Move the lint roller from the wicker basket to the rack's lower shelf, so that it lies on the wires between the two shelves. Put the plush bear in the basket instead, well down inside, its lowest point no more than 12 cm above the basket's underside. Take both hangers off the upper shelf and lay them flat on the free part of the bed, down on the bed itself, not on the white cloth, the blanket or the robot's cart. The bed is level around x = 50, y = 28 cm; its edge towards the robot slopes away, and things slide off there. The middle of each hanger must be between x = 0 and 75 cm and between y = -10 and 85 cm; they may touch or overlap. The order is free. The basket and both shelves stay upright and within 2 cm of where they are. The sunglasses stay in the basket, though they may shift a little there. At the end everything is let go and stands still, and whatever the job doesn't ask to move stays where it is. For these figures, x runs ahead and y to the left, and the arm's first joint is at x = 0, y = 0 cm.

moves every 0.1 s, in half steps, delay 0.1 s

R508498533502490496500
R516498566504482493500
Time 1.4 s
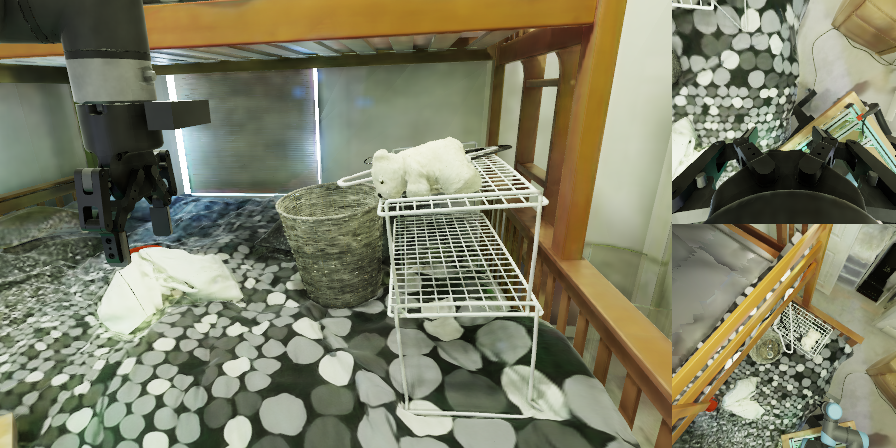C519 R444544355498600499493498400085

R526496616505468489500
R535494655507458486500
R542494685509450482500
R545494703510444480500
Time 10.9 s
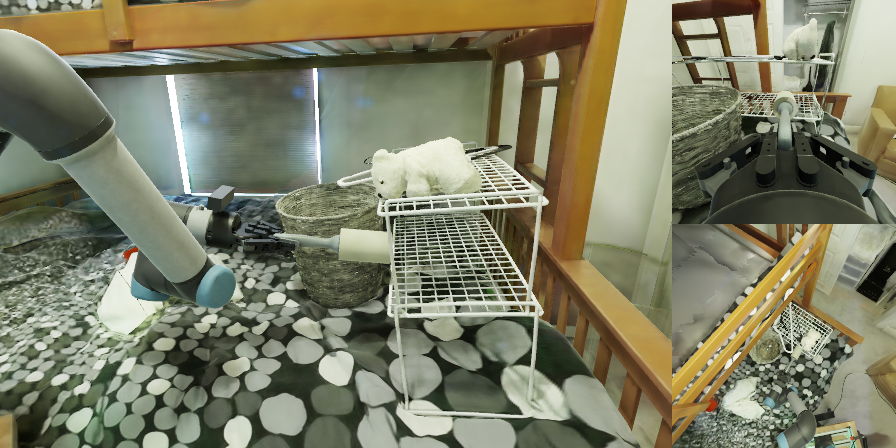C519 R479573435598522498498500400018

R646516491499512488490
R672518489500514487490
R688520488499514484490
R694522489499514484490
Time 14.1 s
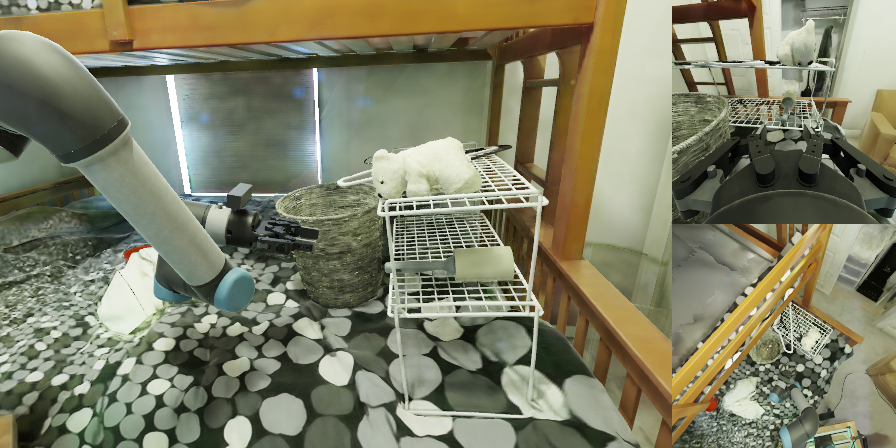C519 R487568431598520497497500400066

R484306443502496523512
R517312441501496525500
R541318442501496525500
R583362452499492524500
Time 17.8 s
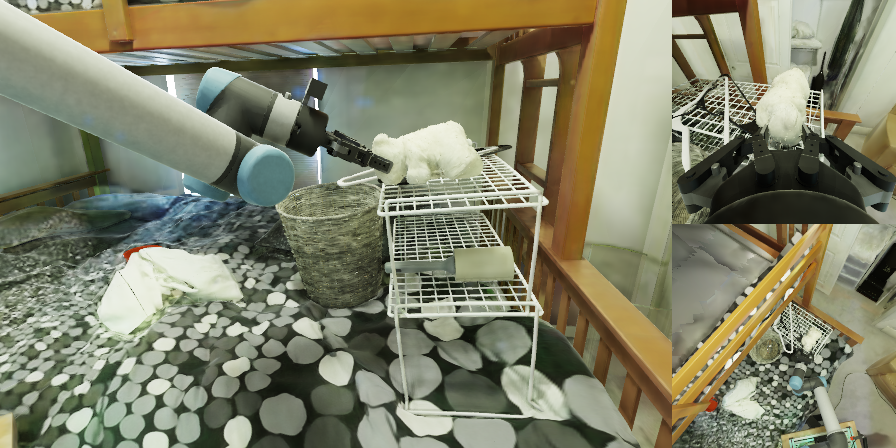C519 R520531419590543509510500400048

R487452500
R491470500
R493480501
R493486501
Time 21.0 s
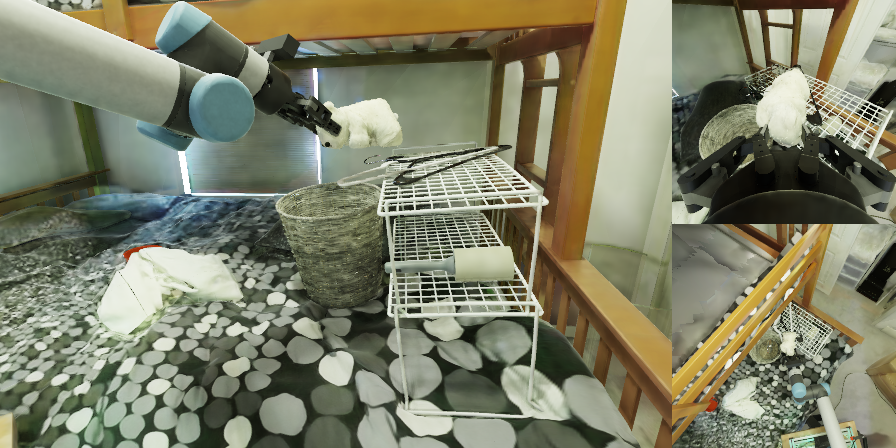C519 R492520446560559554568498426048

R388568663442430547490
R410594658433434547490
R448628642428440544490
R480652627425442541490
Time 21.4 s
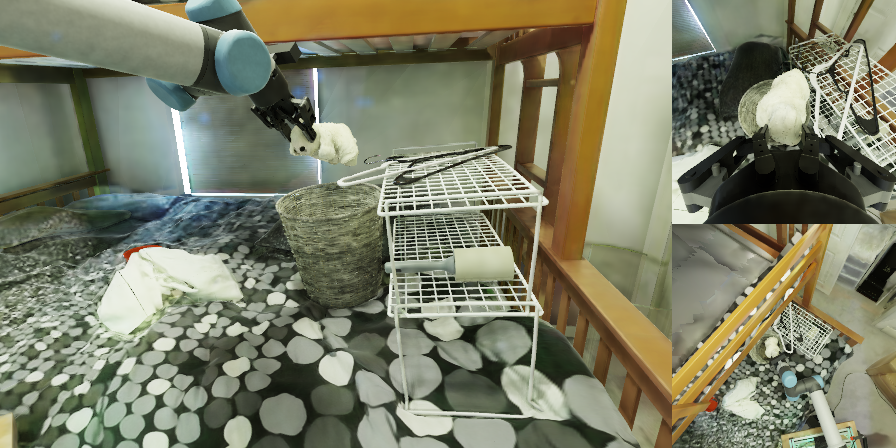C519 R481527464535578551584497447048

R509676606425448536490
R528690591427452532490
R534704569432462528490
R534712551438472525490
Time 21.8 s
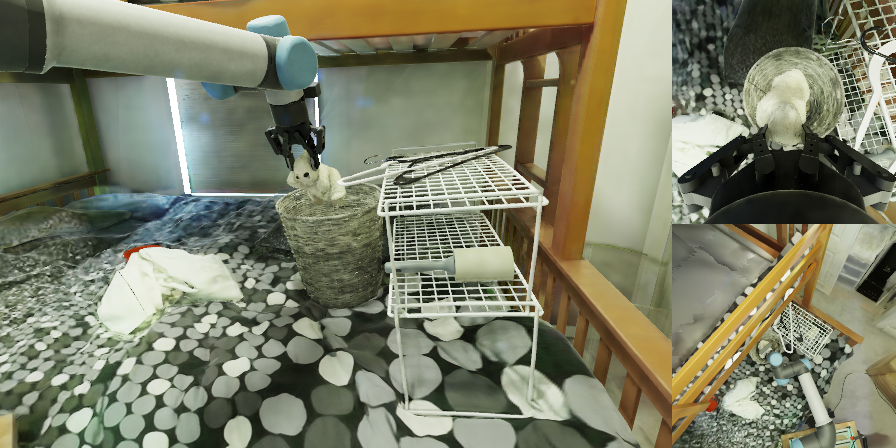C519 R482549479510596526595498469048

R527710534447482520490
R521704520454490515490
R512678511468494510490
R506654505477496506490
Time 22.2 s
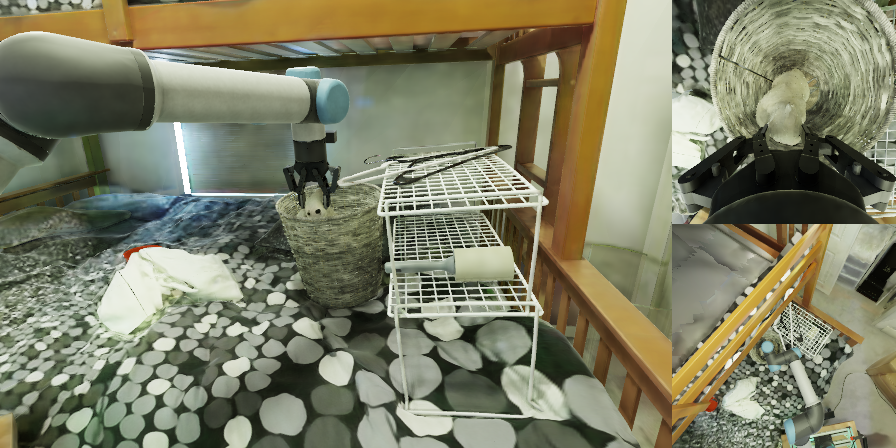C519 R486574483501600505597500476047

R501618503487498503490
R499590502493498501490
R497562501497498501531
R497542501497500501531
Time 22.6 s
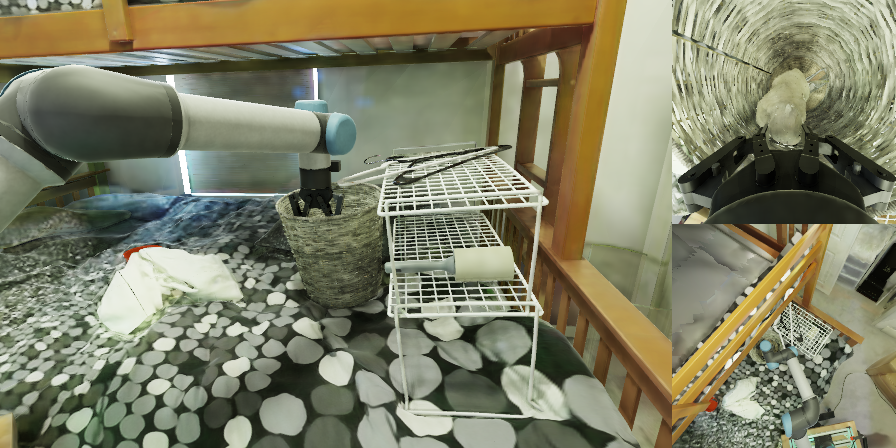C519 R486588483500600500597500477047

R496526500499500502531
R496516500500500500531
R496510500500500500525
R496508500500500500510
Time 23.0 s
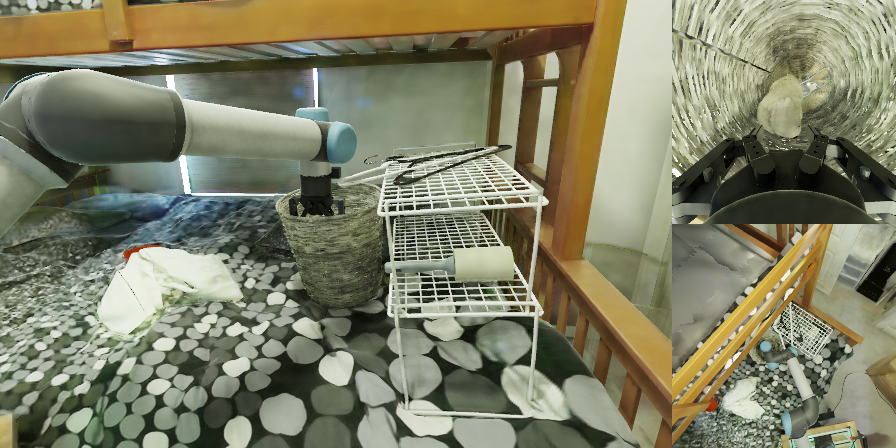C519 R486590483500600500597500477078

R497506501
R497502501
hold
R498466499503502499500
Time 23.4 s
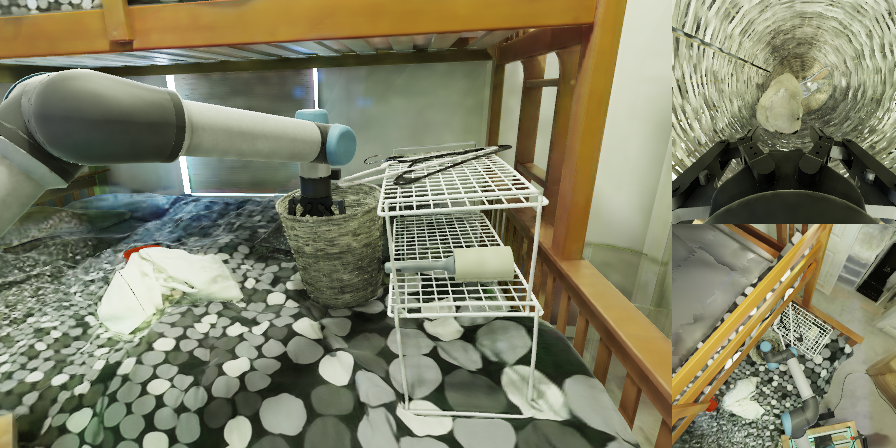C519 R486591483500600500597500477078

R496430498505506498500
R496376495513510496500
R493328492519516494500
R491296478531524489468
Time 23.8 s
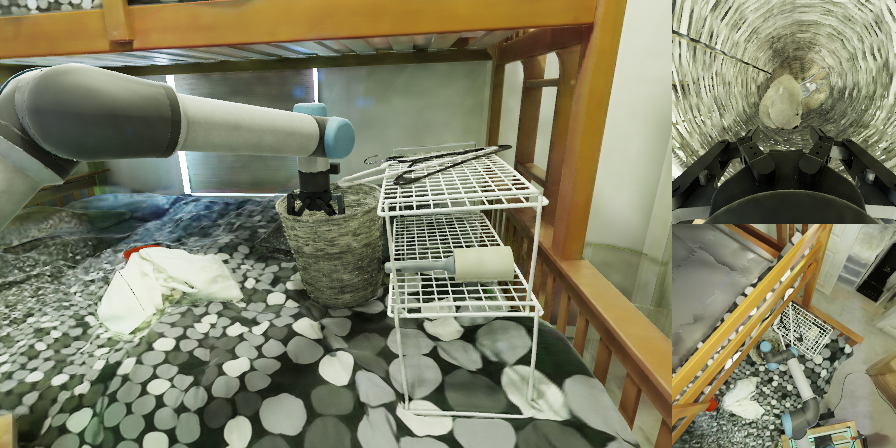C519 R485583483501600503597500475078

R490280463540532482468
R490280441553542475468
R492286424563550469490
R509308399565560466482
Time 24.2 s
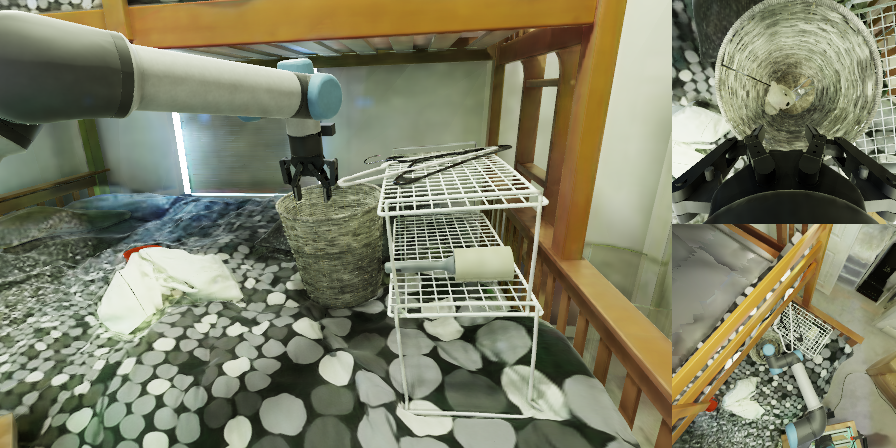C519 R484558479510598519592498461050

R528330379562568462500
R554366364554570465500
R575396352543572468500
R593424348535572471500
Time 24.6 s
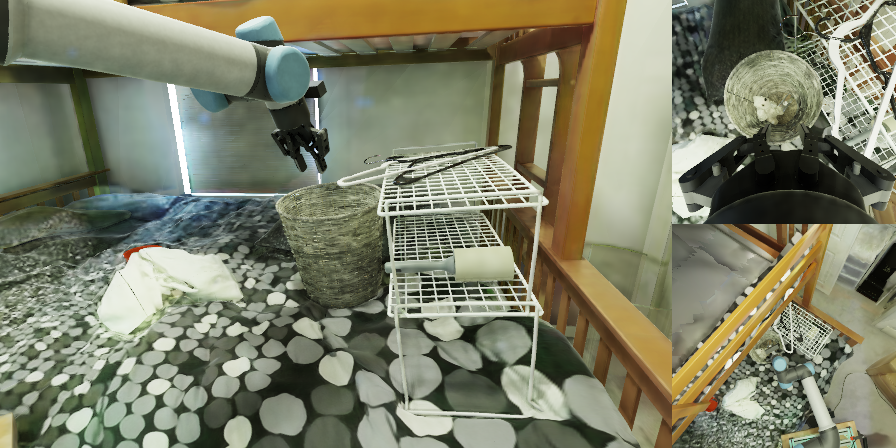C519 R487542468529589535580498440046

R605444347526570475500
R599460364520562479500
R590468380516554481500
R564476414511538488500
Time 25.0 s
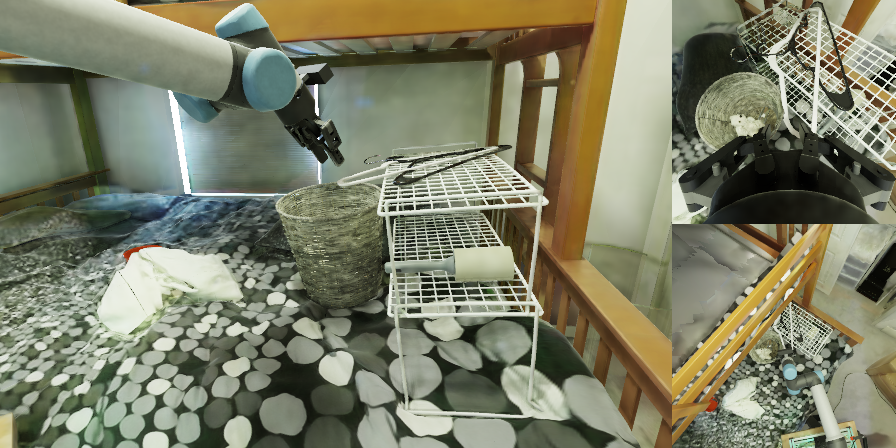C519 R500535449550580533557499418046

R543480443509524491500
R524484467505514496500
R514486482504508497500
R507488490
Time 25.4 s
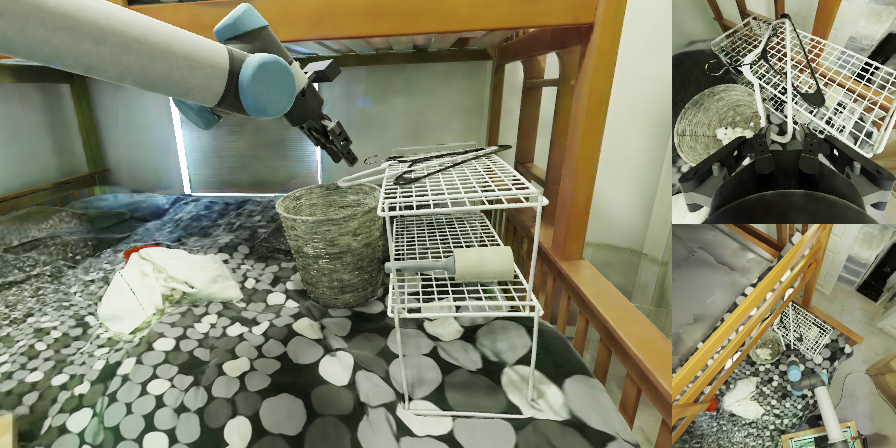C519 R504534443555577531549500413046

R505488494
R503490495
R502492496
R501494498
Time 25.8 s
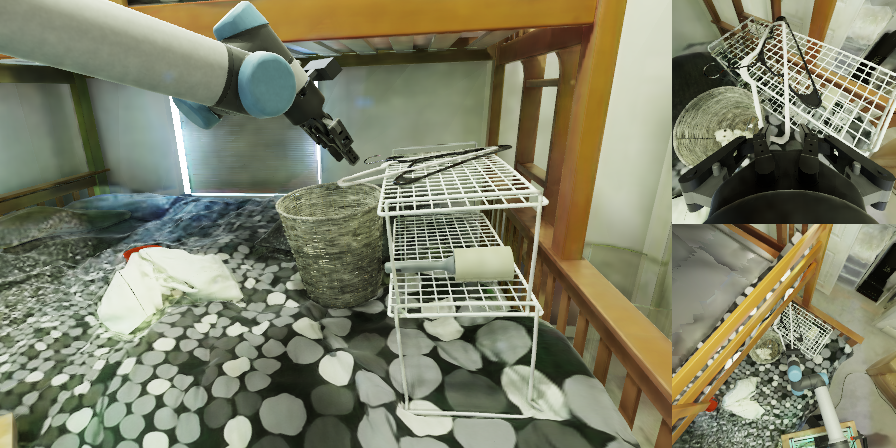C519 R505533442556577530547500412046

hold
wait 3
R511518505
R521534511498498499500
R537558519
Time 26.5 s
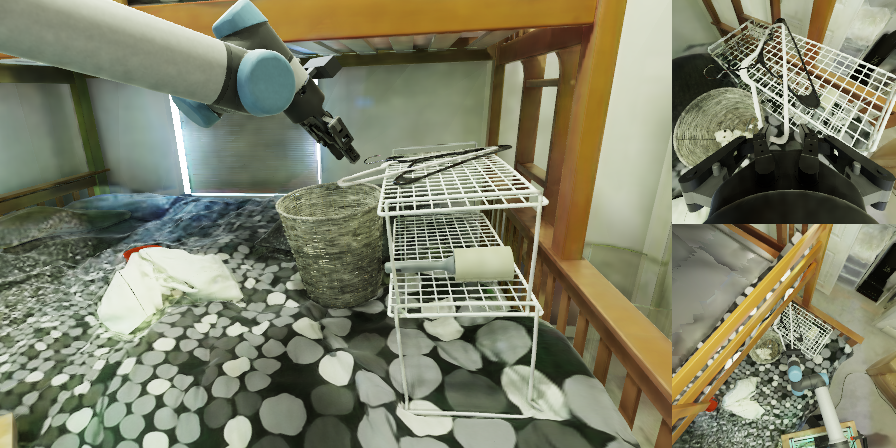C519 R505533442556577530547500412046

R553578525500496500500
R554580525
R551576524
R538558517500496500460
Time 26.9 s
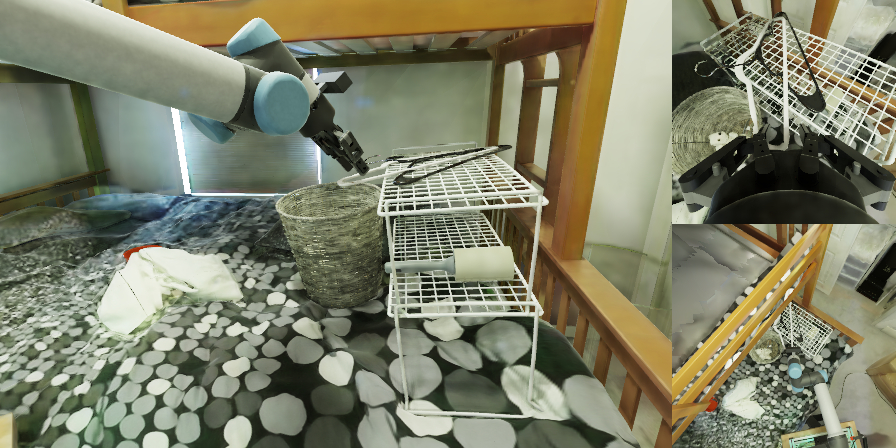C519 R511541444556577531549500413046

R528542512500498500460
R516528508500498500460
R511518505
R507514504499500502467
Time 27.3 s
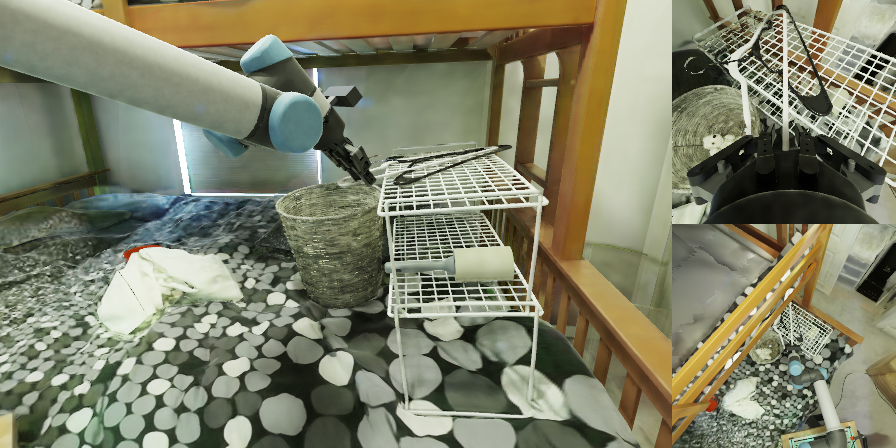C519 R514545445556576532549500413018

R505510503499500502482
R501496503499500502490
R497482501499500502490
R492462498499500502490
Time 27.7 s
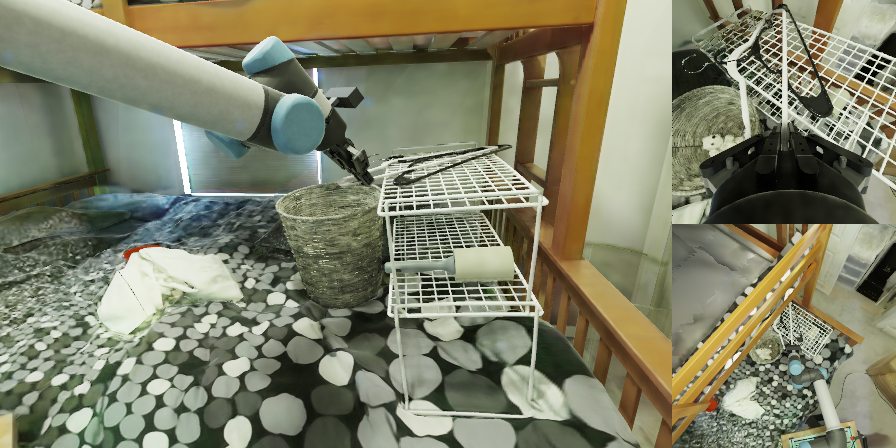C519 R514545446556577532549500413010

R488444496
R487436495
R487434495
R488450496
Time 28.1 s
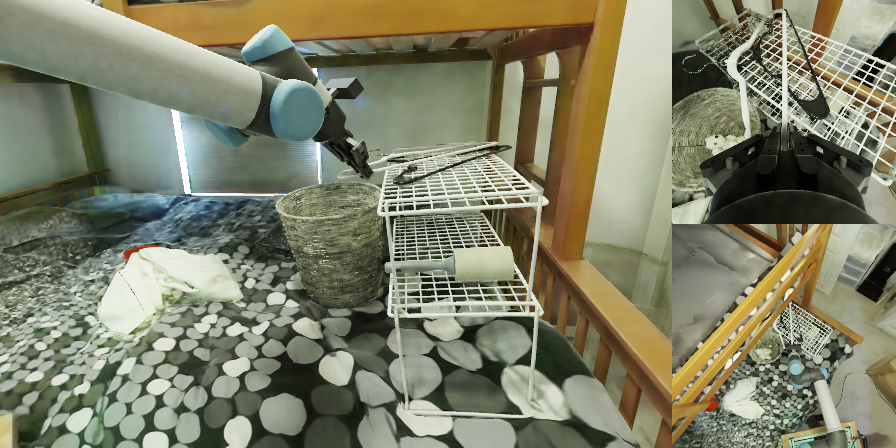C519 R514540445555577531549500413010

R492464498
R494476499
R493484501
R493488501
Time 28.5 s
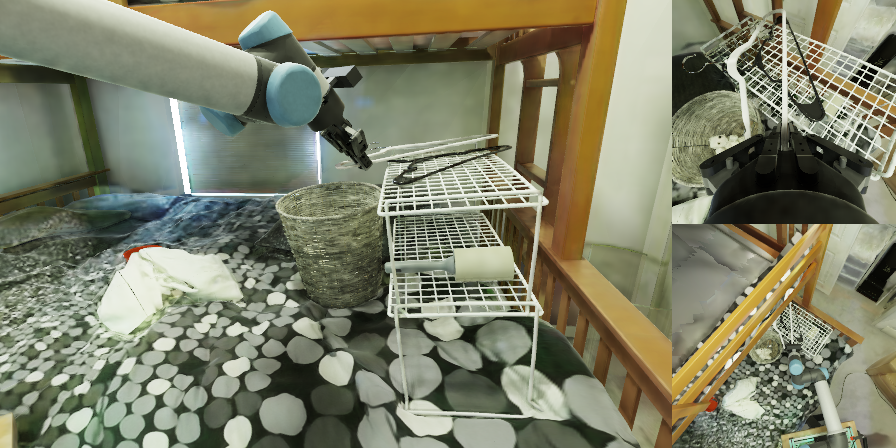C519 R513536445555577531549500413010

R493490501
R496490500
R496492500
R498496499
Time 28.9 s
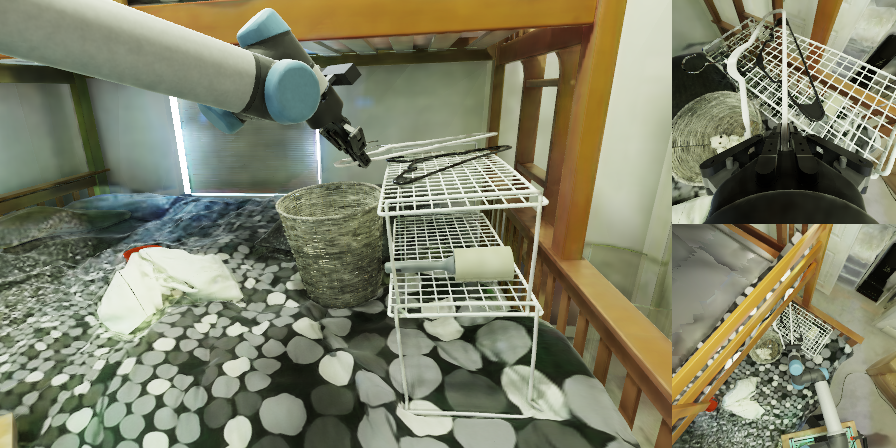C519 R513535445555577531549500413010

hold
hold
hold
hold
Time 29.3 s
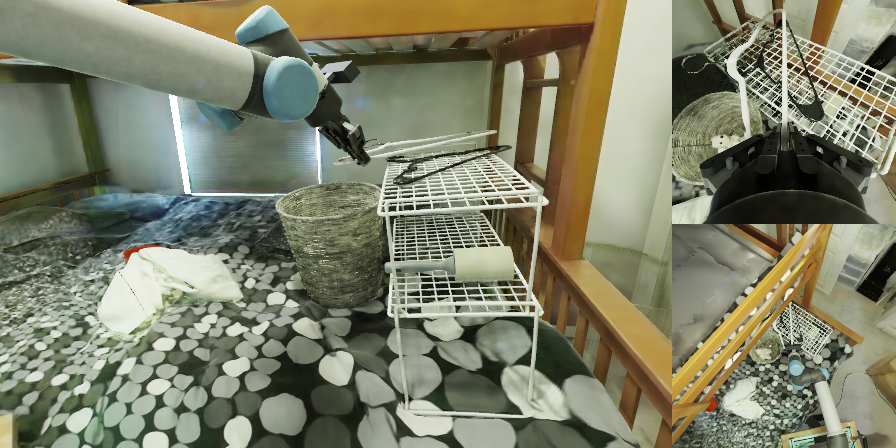C519 R512535445556577531549500413010

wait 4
R469502491500504500490
R436502481500508500490
R387500467500514500490
R347496456500518500490
R321494447500520500490
R305492441499522502490
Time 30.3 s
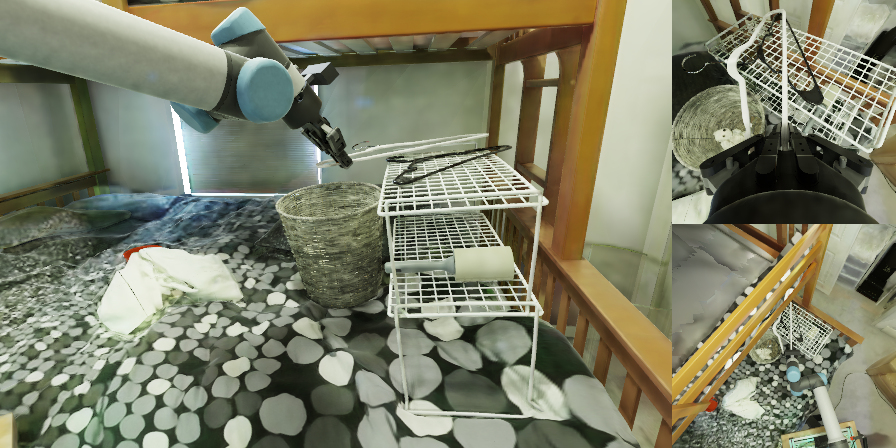C519 R498535441557577528544500410010

R296492438499522502490
R292494437499524502490
R291496434499524502490
R291496434499524502490
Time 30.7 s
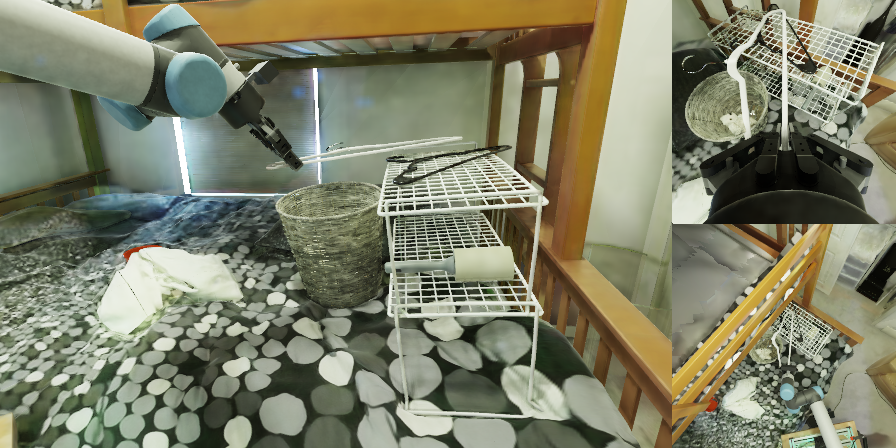C519 R474534434559578522535500406010

R291500434499524502490
R290504436499524502490
R293522439499524502490
R296540443499524502490
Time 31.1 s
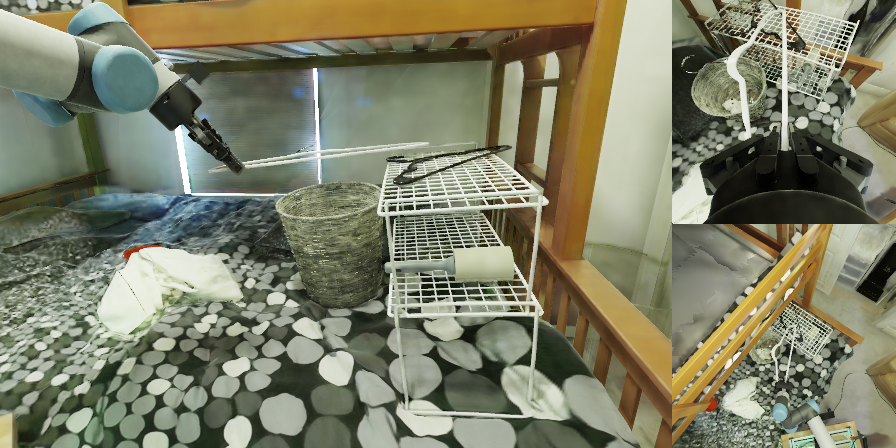C519 R449534427560578516525500403010

R310574455499524502490
R325604465499522502490
R354640482499520502490
R379666495499516502490
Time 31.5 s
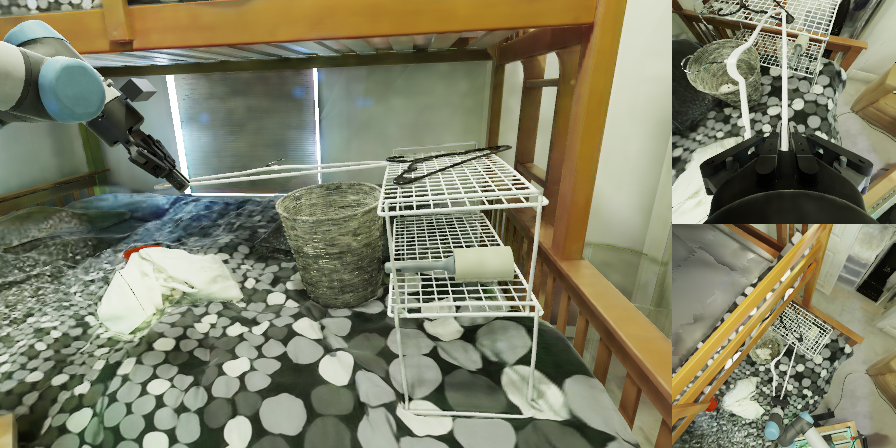C519 R427543422561579510516500401010

R410688508499514502490
R433700517499510502490
R451708525499508502490
R461710527499508502490
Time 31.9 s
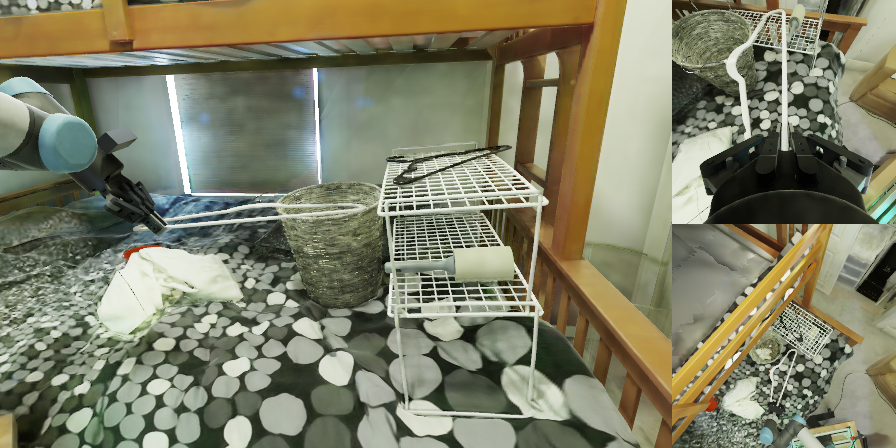C519 R417562423561579507511500401010

R471708530499506502490
R479706532499506502490
R490700533
R497694532
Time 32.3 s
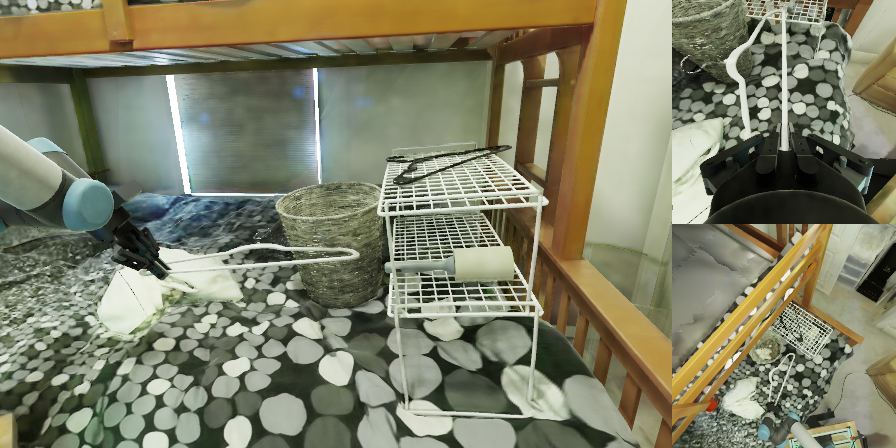C519 R413590427560580505508500400010

R509686531
R516678531
R515658523
R514640516
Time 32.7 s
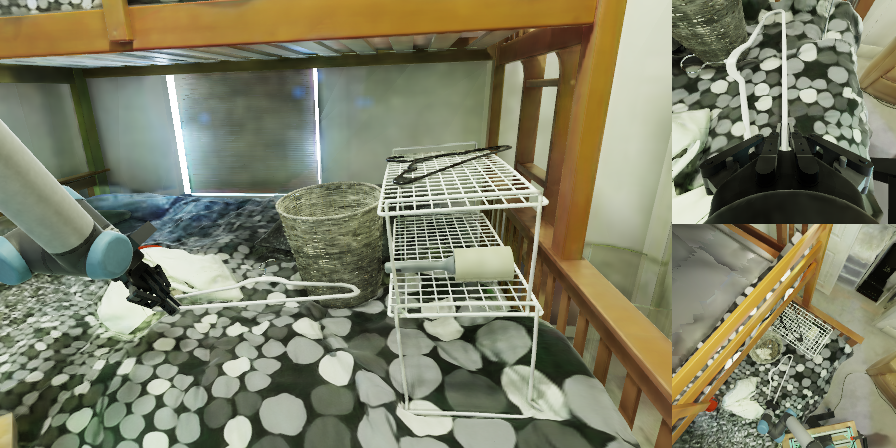C519 R414611431560580504507500400010

R510610512
R506586505
R504558505500500500526
R504538502500500500526
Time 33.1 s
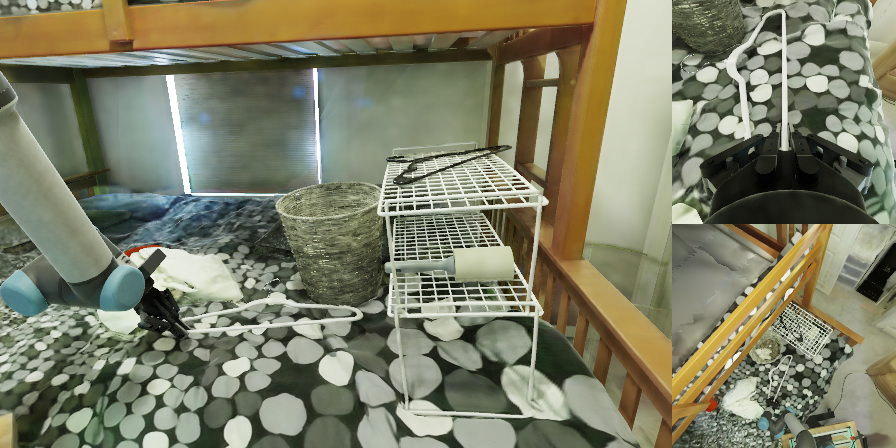C519 R415624432560580504507500400010

R502524501500500500526
R502514501500500500526
R502508501500500500516
R501506503
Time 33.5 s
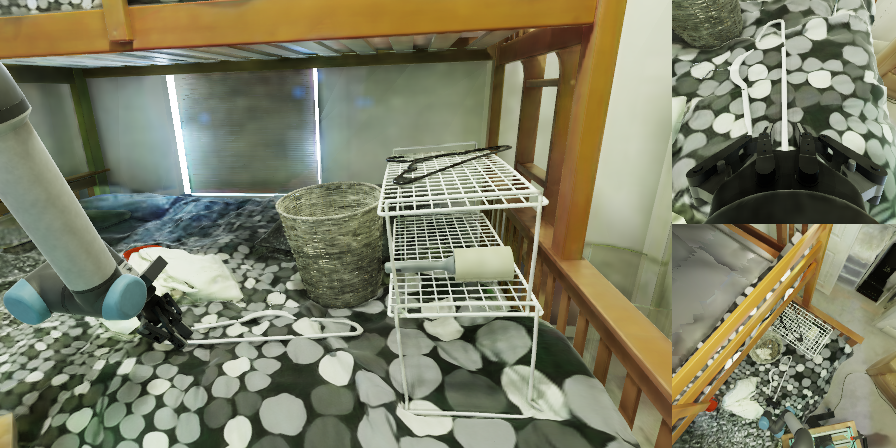C519 R415626432560580504507500400035

R501504503
R501504503
hold
hold
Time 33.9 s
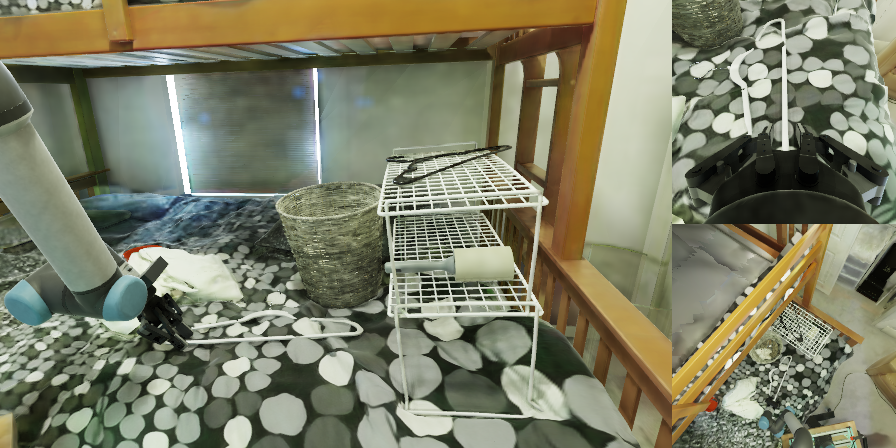C519 R415627433560580504507500400036

R494466499
R485432499
R488380496500498500500
R492340494500494500500
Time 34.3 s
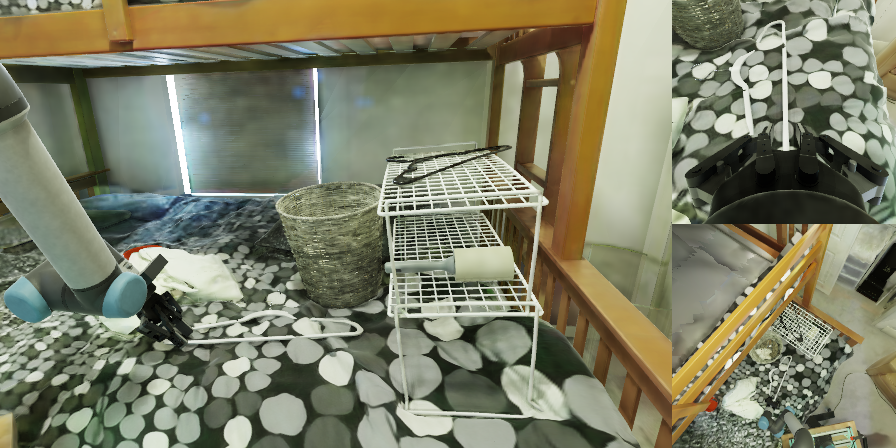C519 R415622433560580504507500400036

R514314489499490502500
R536302487499484502500
R562298484498480504500
R579300482498478504500
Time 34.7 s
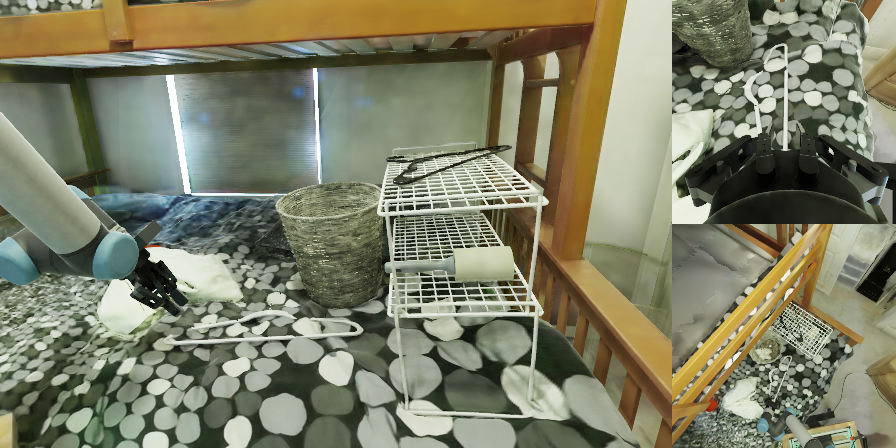C519 R417601433559580507512500401036

R590300481498476504500
R597302482498474504500
R601302482498474504500
R606304482498472504500
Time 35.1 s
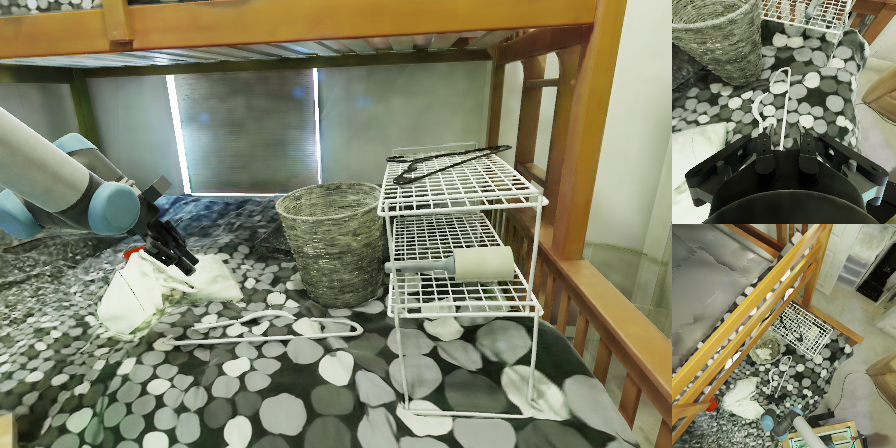C519 R429577431557581512522499402036

R614308484498472504500
R622312486498472504500
R633324489498472504488
R645334493497472505488
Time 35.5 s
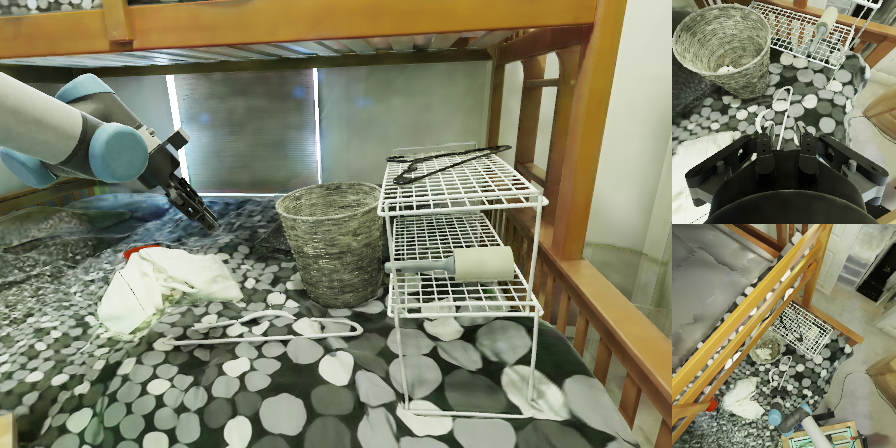C519 R443555430554582518533499406036

R659352496495474504488
R671366500495474504490
R684388504493474505500
R694406507493474505500
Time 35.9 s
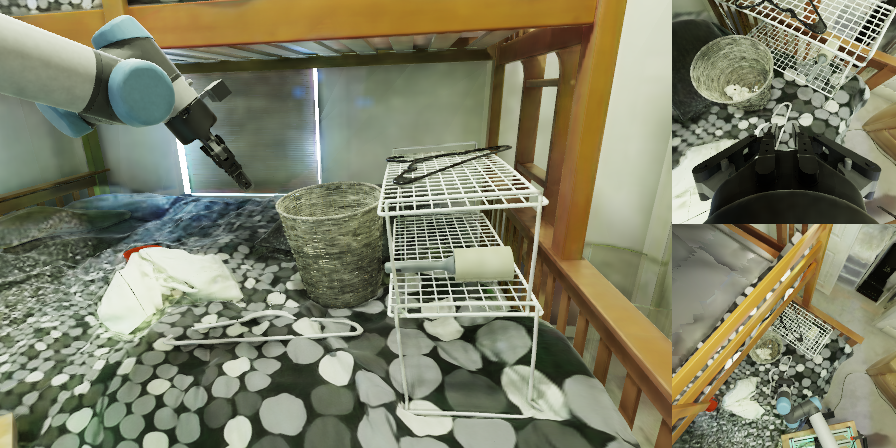C519 R463538430550584522543498410024

R703430512491476504500
R708448514490476506500
R711462518490476506500
R713470519490478506500
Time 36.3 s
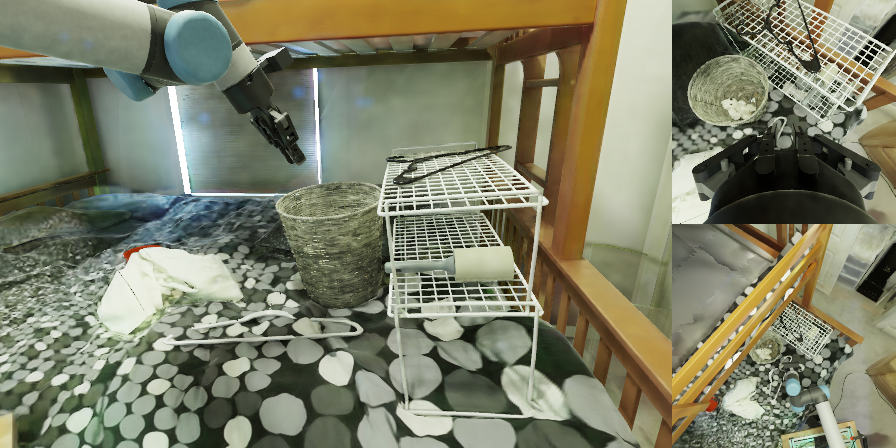C519 R488529432546585524552496415024

R709478521490478506500
R708482523490480506500
R697494527491482504500
R689502529491484504500
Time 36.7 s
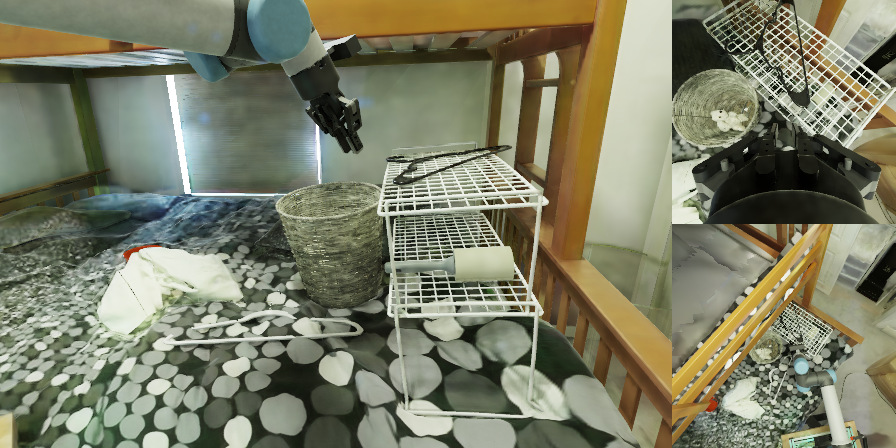C519 R513527436542587525560494420024

R671518535494486504500
R655530539494490504500
R636544545496492503500
R623554549
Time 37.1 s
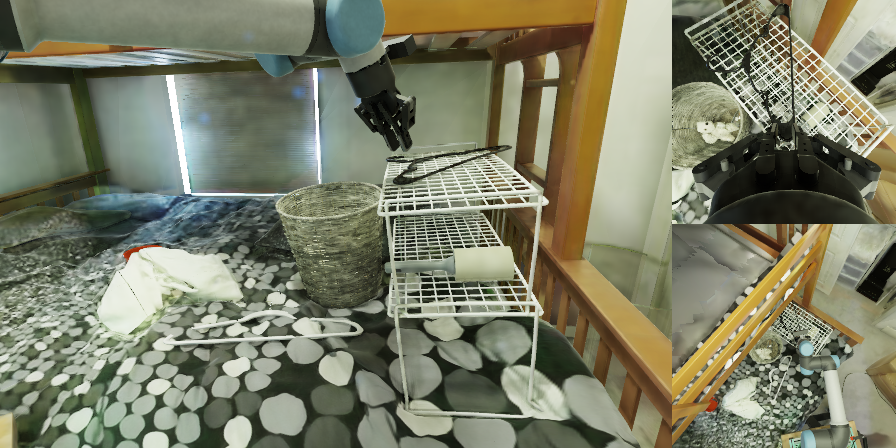C519 R534529440540588524564492424024

R602554547
R584552543
R556538531
R533526519
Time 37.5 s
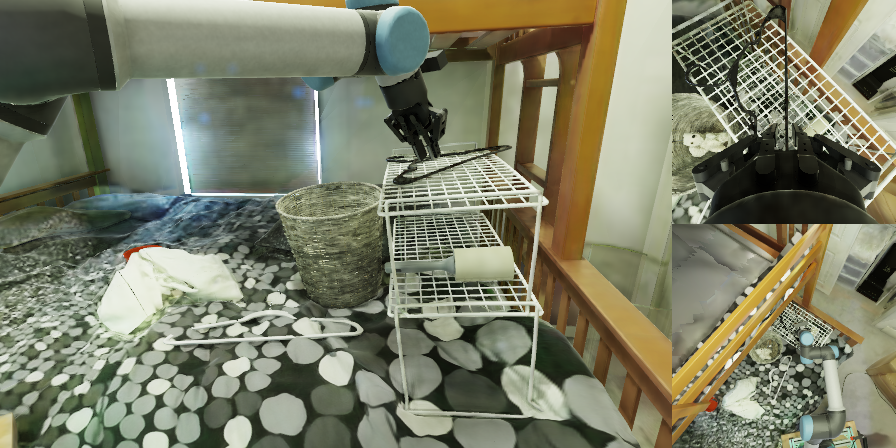C519 R546535446540588525565492424024

R517516511
R507508504
R502506501
hold
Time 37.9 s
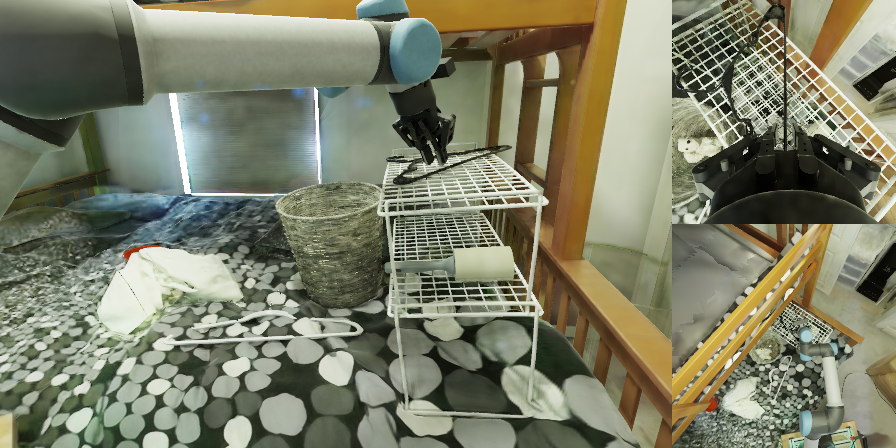C519 R549536447540588525565492424024

hold
hold
hold
hold
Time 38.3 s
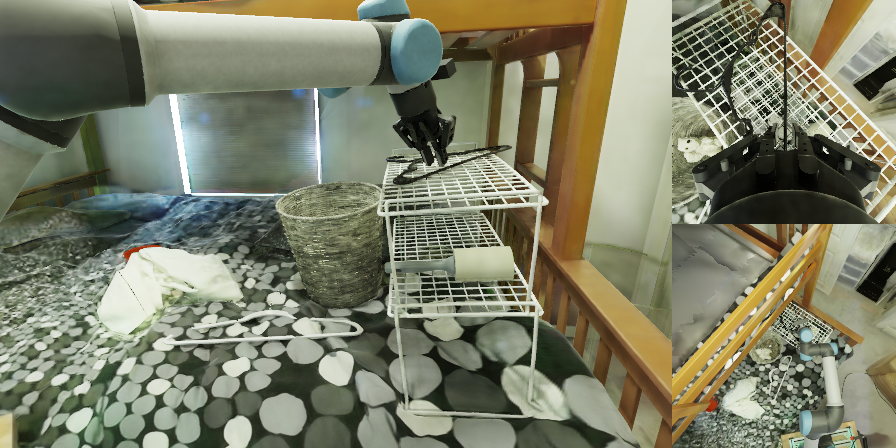C519 R549537447539589524565492424024

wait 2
R504506502500500500492
R506514505500500500492
R510522507500500500492
R512526506
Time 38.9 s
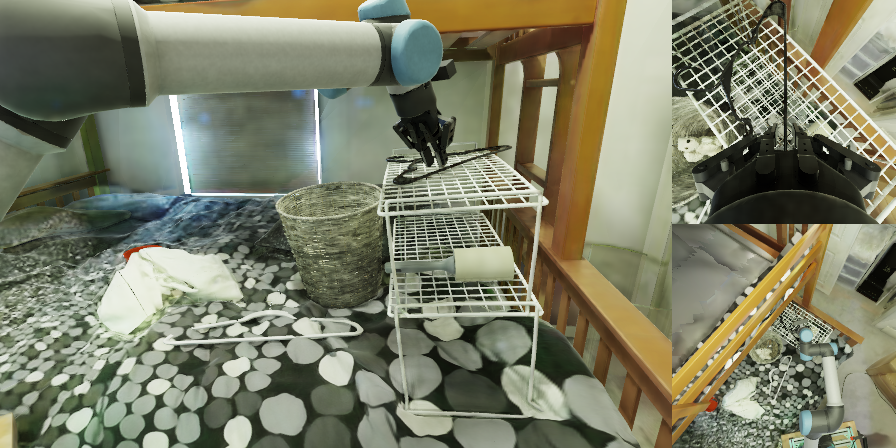C519 R549538447539589524565492424017

R511524505
R509520505
R507514504
R505510503
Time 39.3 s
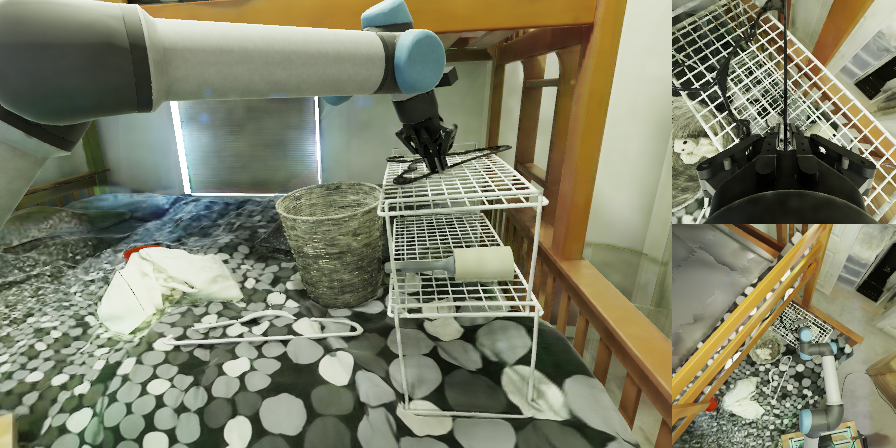C519 R550540448539589524565492424016

R504508502500500500484
R502506501500500500484
R502506501500500500484
R502504501
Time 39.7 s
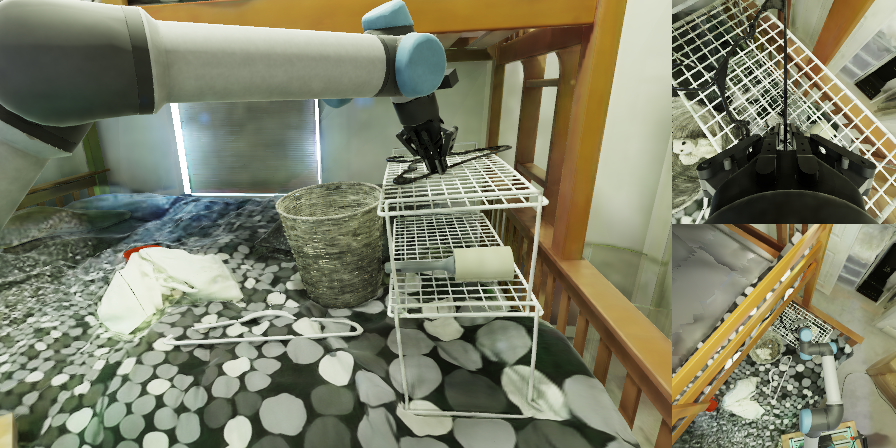C519 R550541448539589524565492424007

R500490500500500500494
R498476499500500500493
R496456498500500500493
R495438497
R495432497
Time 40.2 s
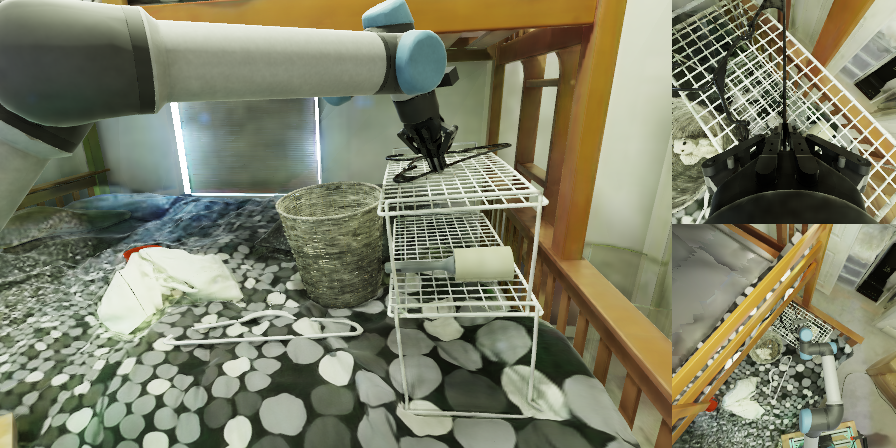C519 R550539448539589524565492424007

R495432497
R495446497
R495460497
R495472497
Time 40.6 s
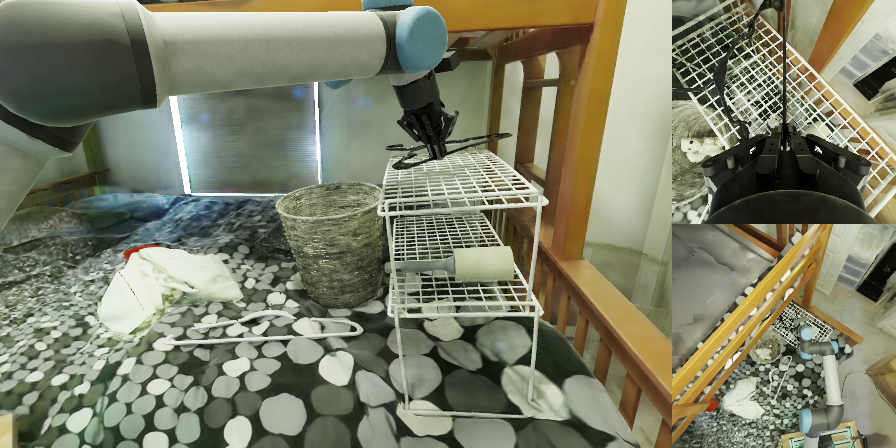C519 R550533448539589524565492425007

R496480498
R496482498
R496484498
R496486498
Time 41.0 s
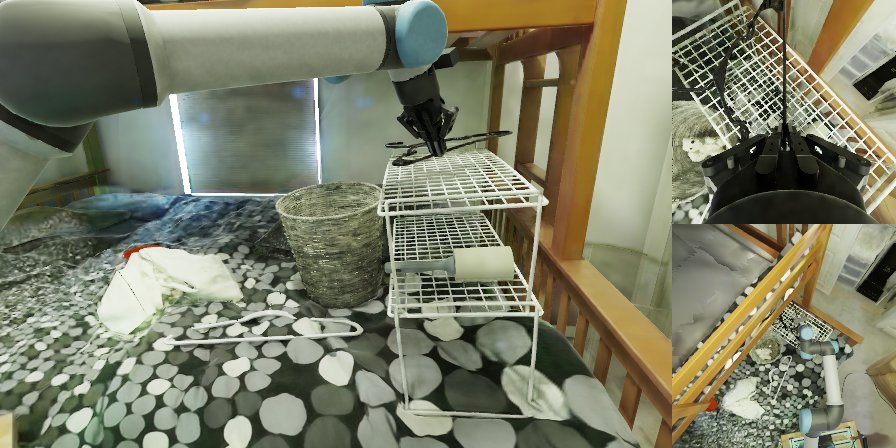C519 R550532448539589524565492425007

R496488498
R498490499
R498492499
hold
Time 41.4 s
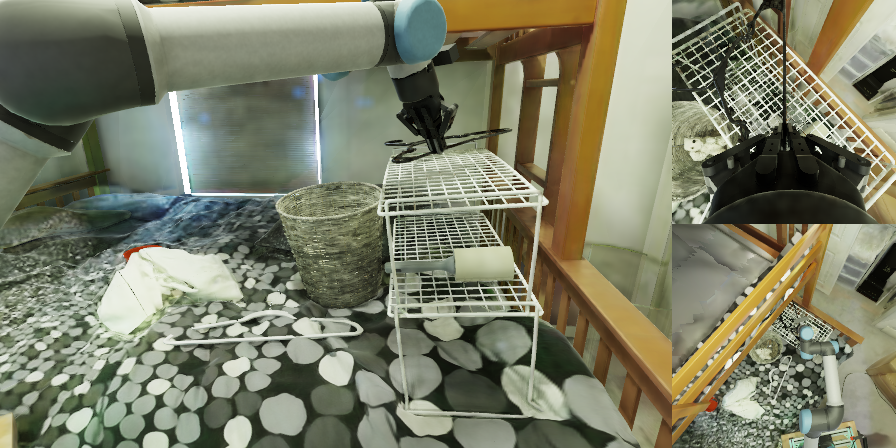C519 R549530447539589524565492424007

hold
hold
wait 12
R470502485500504500493
R439502471502508501493
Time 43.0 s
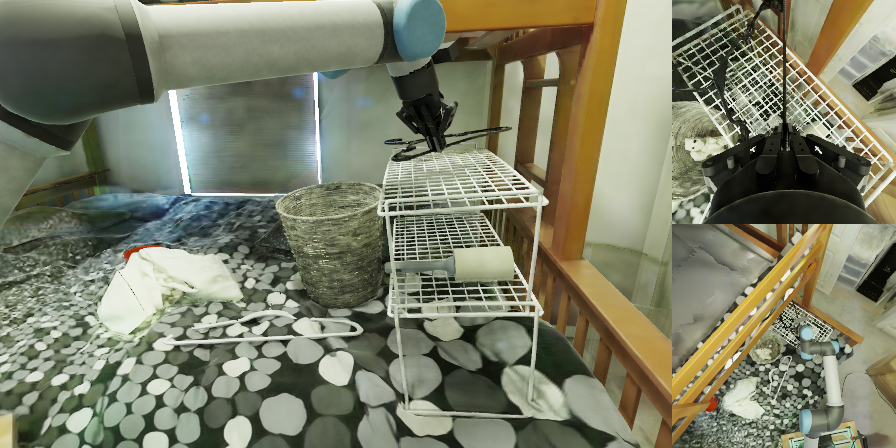C519 R549530447539589524565492424007

R391500449502514501493
R353494432502520501493
R325492420504522502493
R308492413504524502493
